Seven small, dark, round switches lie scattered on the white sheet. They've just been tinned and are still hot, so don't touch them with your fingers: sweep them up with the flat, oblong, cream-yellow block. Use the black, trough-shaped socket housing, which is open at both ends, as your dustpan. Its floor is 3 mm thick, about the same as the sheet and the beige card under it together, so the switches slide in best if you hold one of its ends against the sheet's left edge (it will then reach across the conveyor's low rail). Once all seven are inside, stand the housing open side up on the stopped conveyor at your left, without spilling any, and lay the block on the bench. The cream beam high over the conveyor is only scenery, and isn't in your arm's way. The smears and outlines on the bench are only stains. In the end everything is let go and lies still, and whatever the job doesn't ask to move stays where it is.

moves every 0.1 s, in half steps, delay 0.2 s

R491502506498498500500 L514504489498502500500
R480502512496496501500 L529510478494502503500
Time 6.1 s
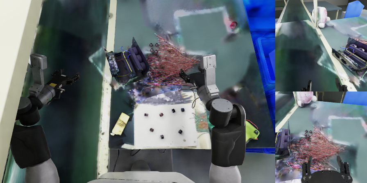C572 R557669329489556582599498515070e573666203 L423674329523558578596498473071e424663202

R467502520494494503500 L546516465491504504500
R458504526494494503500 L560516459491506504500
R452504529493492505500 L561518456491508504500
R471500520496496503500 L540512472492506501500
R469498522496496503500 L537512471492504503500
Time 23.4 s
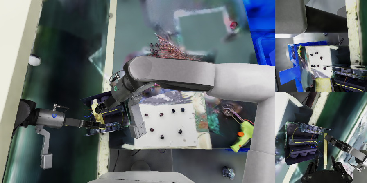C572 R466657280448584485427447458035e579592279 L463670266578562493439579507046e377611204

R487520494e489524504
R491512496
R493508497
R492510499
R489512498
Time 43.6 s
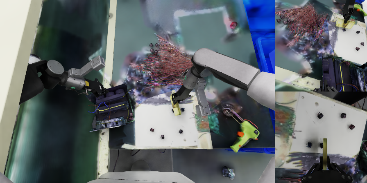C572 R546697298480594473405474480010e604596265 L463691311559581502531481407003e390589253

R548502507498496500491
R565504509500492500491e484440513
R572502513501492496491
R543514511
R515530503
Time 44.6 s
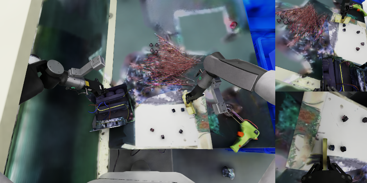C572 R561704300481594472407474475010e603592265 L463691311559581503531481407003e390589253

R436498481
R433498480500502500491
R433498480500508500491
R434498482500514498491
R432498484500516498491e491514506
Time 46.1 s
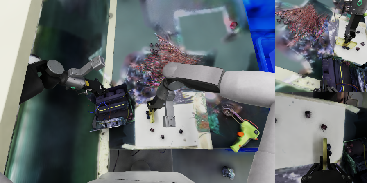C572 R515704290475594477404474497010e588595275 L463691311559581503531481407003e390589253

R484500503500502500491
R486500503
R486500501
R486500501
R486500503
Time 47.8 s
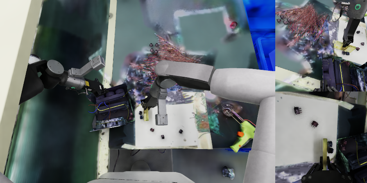C572 R509704293476594477403474497010e582596278 L463691311559581503531481407003e390589253

R452500505
R446500496
R446500494
R458498495
R471498497
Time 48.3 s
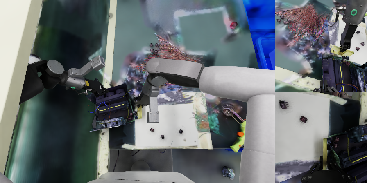C572 R500704295475594477403474498010e575598280 L463691311559581503531481407003e390589253

R502496500e510506498
R525492502e527500493
R548482497 L497500496
R562470493 L495500493
R546476496 L495500495
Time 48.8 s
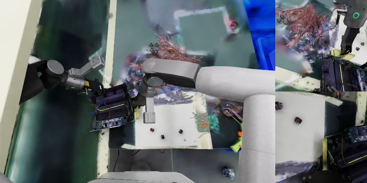C572 R499703294475594477403474498010e575598280 L463691311559581503531481407003e389589253

R546482487502504500491 L496498487
R556484473 L496498476
R564482470500504500491 L495498474
R562488470500508502491 L497498472
R564494470500508502491e571500456 L500498467
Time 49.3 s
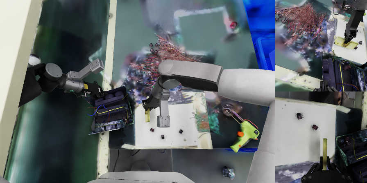C572 R512698289475594477403474499010e588593275 L462691307559581502531480407003e388589250

R567498465498508500491e571506453 L502498465
R542498476498506500491 L500498478
R542500476500508500491 L500500478
R555500470500508500491 L499500472
R566500463500510500491 L501500463
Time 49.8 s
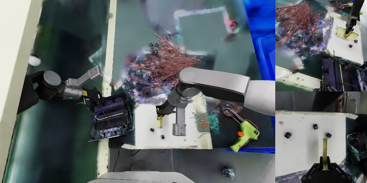C572 R526697282474594479404474505010e603592265 L462691300559581502531480407003e384589245

R545498478500506502491 L500498478
R542498476500506502491 L502498475e496490487
R554498472500508500491 L501498471e493490483
R565498464498510500491 L501498463
R545498478500506500491e538514440 L500500478
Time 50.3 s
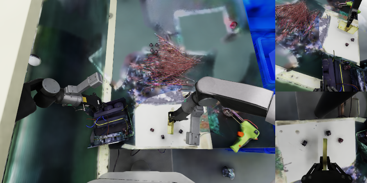C572 R539697275473594481404474510010e614592253 L462691293559581503531481407003e382588240

R543498478500508502491e535518435 L503500483
R551500468500508502491 L503500483
R564502462498510500491 L504500479
R540500476498506500491 L504500487
R535508481500506500491 L505500493
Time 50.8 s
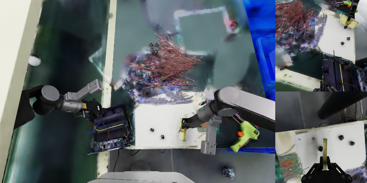C572 R553697268471594482405474516010e624594237 L463691287559581502531480407003e380589236

R540516476502506502491 L505500495
R519530482500506502491 L503500495
R492536491
R474526501
R466514502
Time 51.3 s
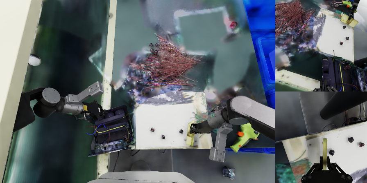C572 R561701264470594484406474521010e627596227 L464691285559581502531481407003e380589235

R449504509e486514543
R435500514e481518550
R429500511
R428502509
R427500513500494500491
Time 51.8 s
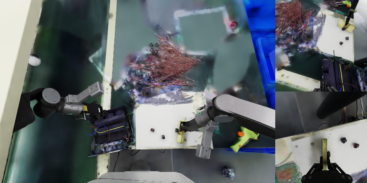C572 R549704266470594484406474522010e623598239 L464691285559581502531480407003e380589235

R430500515500492500491
R430500515500484500491 Le503492506
R429502513500478500491 Le503492506
R426500509500478500491
R432500506500480500491e446522551
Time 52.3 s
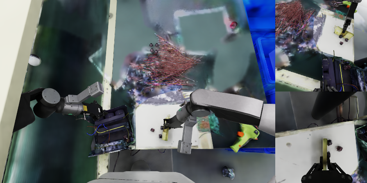C572 R531704270472594482405474515010e613601255 L464691285559581503531481407003e380588236

R456500504500486500491e467518528
R462502501500492502491
R464502501500494500491
R463500499500494500491
R470500501500494500491
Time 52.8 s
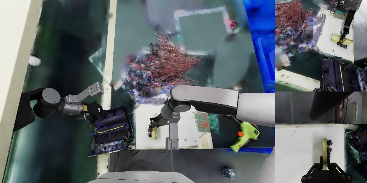C572 R518704271474594478403474502010e603604265 L464691285559581503531481407003e380588236

R482500501
R486500501
R486500501
R484500501
R486500501500498500491
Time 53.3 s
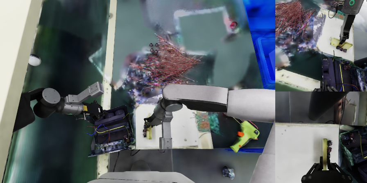C572 R512704271475594477403474499010e597605269 L464691285559581502531481407003e380588236

R486500499
R486500501
R492500501
hold
hold
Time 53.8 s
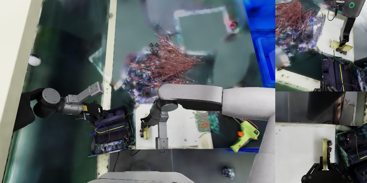C572 R509704271475594477403474498010e594606271 L464691285559581502531481407003e380588236

hold
R488500500
R475500498 L500500498500498500498
R458500495
R450500495
R452498495
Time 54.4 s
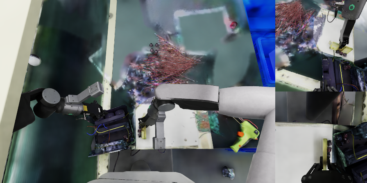C572 R505704271475594477403474499010e592606272 L464691285559581503531481407003e380588236

R450496493
R464492494499498506490
R479490496499498508490 L504500497
R504482497499500508490 L504500497
R518476499499500508490 L504500497
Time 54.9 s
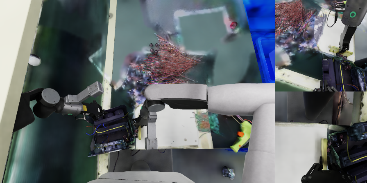C572 R500705271479595477403478498011e586607275 L463691285558581503532481407003e380588236

R527476501 L504500497
R529484505500500500491
R525486504500500500491
R521488502500500500491e524500485
R517490503e520502488
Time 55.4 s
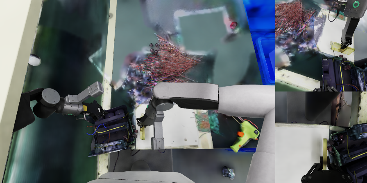C572 R505700271475594477403474498010e592605272 L464691285559581503531481407003e380588236

R512492500
R512492500
R513492502
R513490502
R508494501
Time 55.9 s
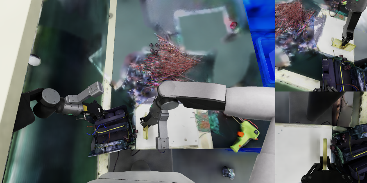C572 R508698271475594476403474498010e596605270 L464691285559581503531481407003e380588236

R504496501
hold
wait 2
R496508501 L502500500
R490518500
R487524496500502500491 L504500501
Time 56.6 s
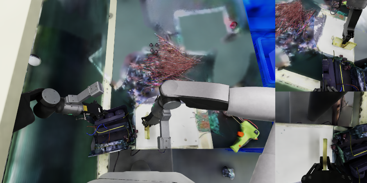C572 R510697271475594477403474498010e597604269 L464691285559581503532481407003e380588236

R489522496 L504500501
R491518496 L503500504
R491514498 L503498504500502500498
R491514498 L503498504
R494510499 L501498504
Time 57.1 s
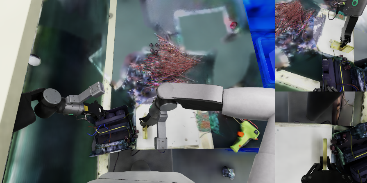C572 R507702271475594477403474498010e595606270 L465691285559581503531480407003e381588237

R494510499 L501500504
R492510499
R494508499
R498504498
hold
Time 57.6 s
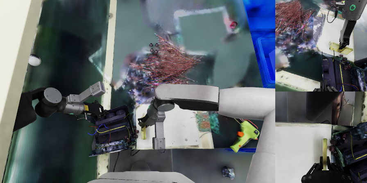C572 R506704271475594477403474498010e593608271 L465691285559581502530480407003e381588237

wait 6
R492500499
R484498501
R484492499
R486490501
R486488501
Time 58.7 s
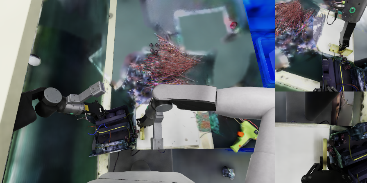C572 R504704270475594477403474498010e591608272 L465691285559581502530480407003e381588238

R484486503
R491490504
R496496503
R511500502
R521502502
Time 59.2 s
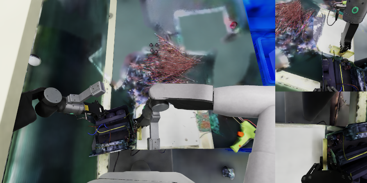C572 R501702270475594477403474498010e589608273 L465691285559581502530480407003e381588238

R517508503
R509514502
R496510501
R489504498
R487500498
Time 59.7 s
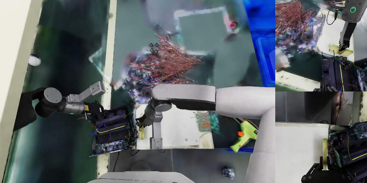C572 R503704271475594477403474498010e591608272 L465691285559581502530480407003e381588238

R488500500
R486498501
R486498501
R490498500
hold
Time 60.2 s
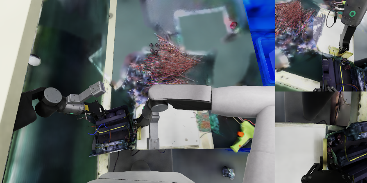C572 R500704271475594477403474498010e588609273 L465691285559581502530480407003e381588238

hold
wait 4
R494500499
R489500498
R485500497
R485500495
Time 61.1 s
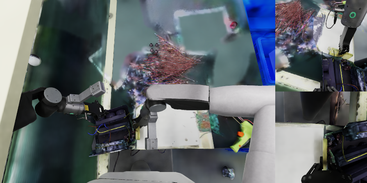C572 R499704270475594477403474498010e587609274 L465691285559581502530480407003e381588238

R491500496
hold
R514496501
R529494501
R527494503
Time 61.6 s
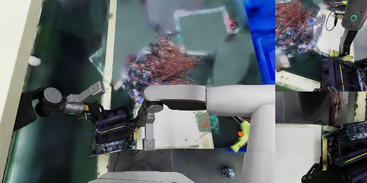C572 R497704270475594477403474498010e586610274 L465691285559581502530480407003e381588238

R521492504
R519490505
R519490505
R517492503
R516492501
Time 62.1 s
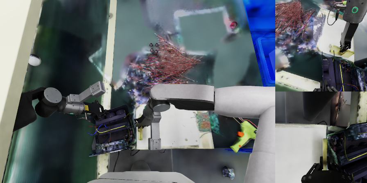C572 R502702270475594477403474498010e590608273 L465691285559581502530480407003e381588238

R516492501
R517492503
R513494504
R506498501
hold
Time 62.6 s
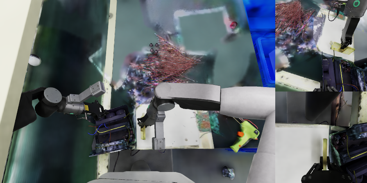C572 R505700271475594477404474498010e593606271 L465691285559581502530480407003e381588237

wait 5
L496494499
L490486500502500498498
R494500503501500504491 L473478497499500494498
R487500506501500506491 L458474493497500492498
R473500509500500512491 L439484501
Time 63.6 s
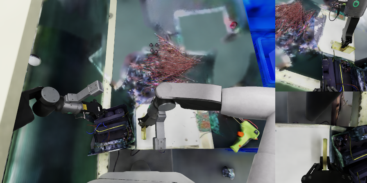C572 R506700271475594477404474498010e594606271 L463689286559580503530481407003e380588235

R461500511499500516491 L432494504
R471500507498500513491 L447500501
R471502507498500511491 L447500500
R463500511499502514491 L438500497
R467500510500502512491 L443502502
